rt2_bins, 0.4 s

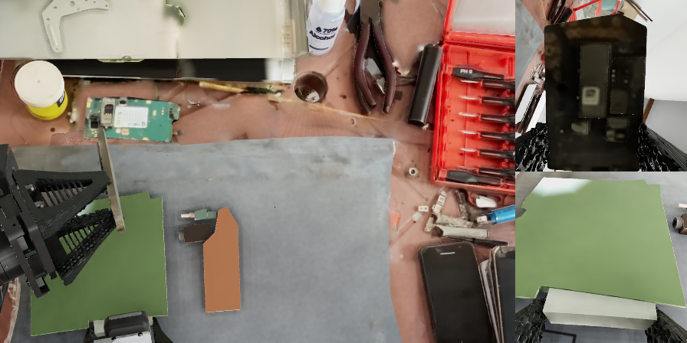R 203 137 29, 82 13 -56, 14 -99 -2, 65. L 310 146 178, 48 -87 -12, 38 8 92, 56. Camera 129 60 872, 29 -8 -95, -2 -100 8

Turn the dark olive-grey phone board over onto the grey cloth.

0 128 128 127 127 128 128 190 128 128 128 127 128 129 213
